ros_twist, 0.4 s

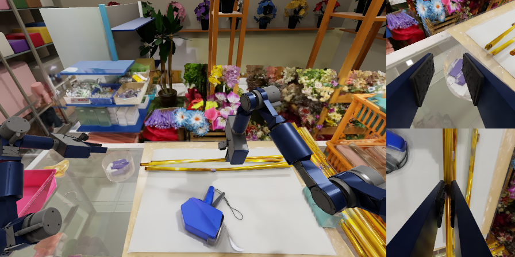R 644 -130 129, 26 4 -96, 96 2 26, 7. L 706 415 130, 59 -48 -65, -58 -81 8, 36. Base. Camera 111 1 659, 81 2 -58, 1 -100 -2

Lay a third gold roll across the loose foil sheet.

right_twist: {linear: {x: 0.005, y: 0.004, z: -0.050}, angular: {x: 0.03, y: 0.01, z: 0.02}}
right_gripper: {position: 0.000}
left_twist: {linear: {x: 0.000, y: 0.000, z: 0.000}, angular: {x: 0.00, y: 0.00, z: 0.00}}
left_gripper: {position: 0.036}
cmd_vel: {linear: {x: 0.000, y: 0.000}, angular: {z: 0.000}}
